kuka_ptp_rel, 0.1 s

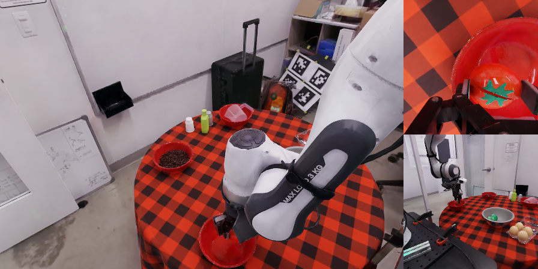R joints 23 38 -2 -124 2 162 40, 517 200 73, 2 1 -100, 35 94 2, 59. Camera 292 495 709, 60 -51 -62, -68 -74 -5

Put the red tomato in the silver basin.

PTP_REL {A1 -0.98, A2 -0.75, A3 0.14, A4 -0.70, A5 -0.09, A6 -0.02, A7 -1.54}
GRIP(19.3)
